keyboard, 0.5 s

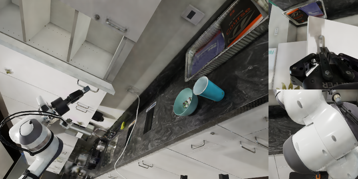R -409 -37 689, 67 51 54, -63 2 78, 9. Camera 541, -40 21 89, 47 88 0

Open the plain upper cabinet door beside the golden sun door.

> a61 s10 e3 x9
